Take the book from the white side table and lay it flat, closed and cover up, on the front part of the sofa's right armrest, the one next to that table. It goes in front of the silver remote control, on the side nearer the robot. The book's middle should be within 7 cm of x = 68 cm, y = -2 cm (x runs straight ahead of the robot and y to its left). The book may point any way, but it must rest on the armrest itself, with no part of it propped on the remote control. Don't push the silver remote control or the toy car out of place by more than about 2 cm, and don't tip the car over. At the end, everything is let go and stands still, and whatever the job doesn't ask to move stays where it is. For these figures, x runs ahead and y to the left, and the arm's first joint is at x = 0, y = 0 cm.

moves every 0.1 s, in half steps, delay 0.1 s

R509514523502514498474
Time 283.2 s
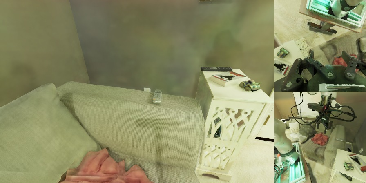C531 R620519342506598479435488425087e661428247

R518530549502528498474
R521534555502530498477
R530542568502536496488
R531544576502542496500
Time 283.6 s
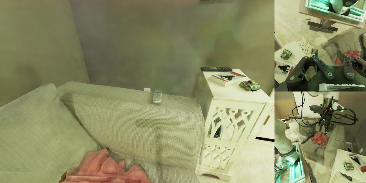C531 R622523346505598480428489431062e659427250

R525534572502538496500
R525536576502540496500
R524536582502542496500
R519530573501538496500
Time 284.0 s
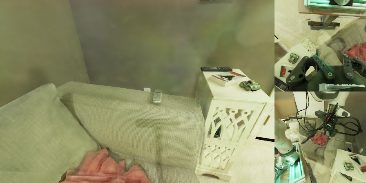C531 R626529355503598482417492445061e655425257

R522534577501540496500
R524538584502544496500
R521532575502540498500
R524536578502540498500
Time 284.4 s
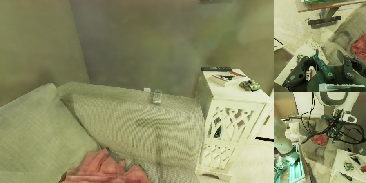C531 R629535365502598483408495461061e650425266

R526538582502544498500
R523532573502538498500
R524536580502540496500
R526540584502544496500
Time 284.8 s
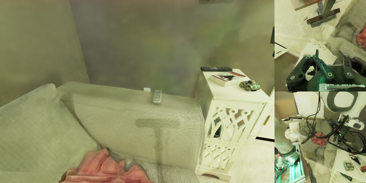C531 R633541374500599484402496478061e646425276

R521534575502538496500
R524538580502540496500
R528542584502544496500
R525534576502538498500
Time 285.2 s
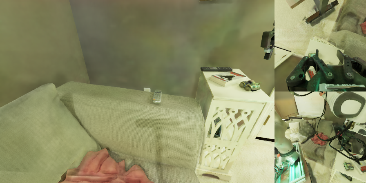C531 R636546384498599486400498497061e643427285

R528538580502540498500
R529542586502542496500
R524536578502538496500
R526540582502540496500
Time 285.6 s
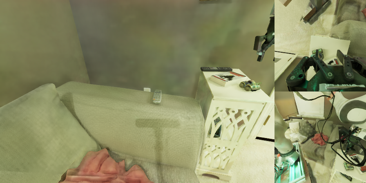C531 R640552393497599488401499515061e640430295

R527542586502544496500
R524536578502538496500
R530540582502540496500
R529542586502542496500
